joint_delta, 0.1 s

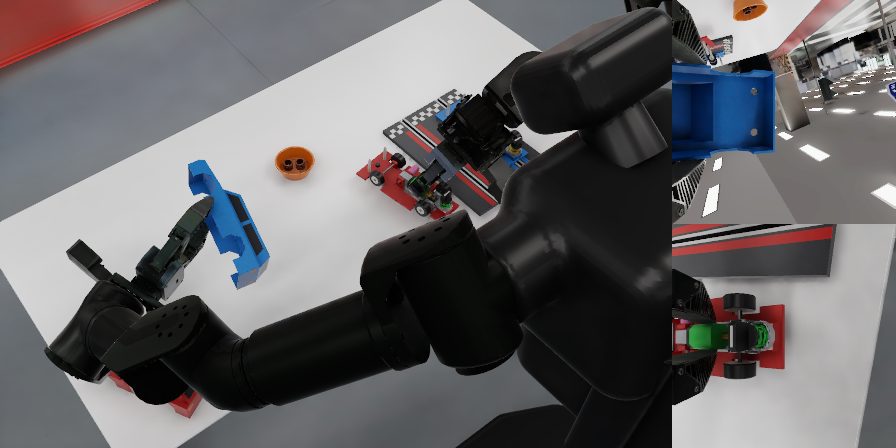R joints -66 -51 93 -113 64 -21 60, 426 -128 54, 41 8 -91, -18 98 0, 24. L joints -50 48 -65 -43 95 41 -82, 500 245 192, 34 -93 16, -35 3 94, 80. Camera -280 566 1170, 51 -36 -78, -59 -81 -1

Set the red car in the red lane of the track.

R492457496503504487472488 L500500500500500500500488
